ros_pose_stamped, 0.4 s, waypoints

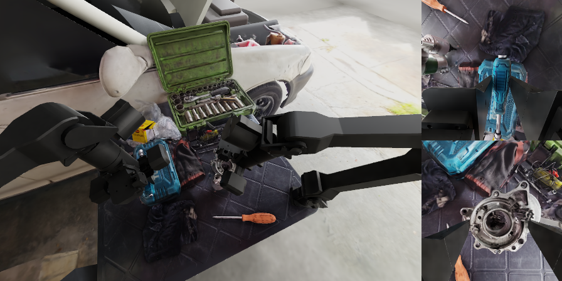R 167 -173 129, 29 32 -90, 72 -70 -1, 79. L 192 65 160, -17 -20 -96, -10 98 -19, 21. Camera 5 -46 572, 51 -21 -83, -38 -93 0
right_pose: {position: {x: 0.1670, y: -0.1730, z: 0.1289}, orientation: {x: -0.898, y: -0.379, z: -0.202, w: 0.090}}
right_gripper: {position: 0.0786}
left_pose: {position: {x: 0.1917, y: 0.0652, z: 0.1597}, orientation: {x: 0.043, y: -0.990, z: 0.098, w: 0.091}}
left_gripper: {position: 0.0205}

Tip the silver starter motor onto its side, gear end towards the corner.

right_pose: {position: {x: 0.1561, y: -0.1855, z: 0.1264}, orientation: {x: -0.898, y: -0.382, z: -0.199, w: 0.086}}
right_gripper: {position: 0.0603}
left_pose: {position: {x: 0.1940, y: 0.0425, z: 0.1507}, orientation: {x: 0.043, y: -0.992, z: 0.097, w: 0.074}}
left_gripper: {position: 0.0105}
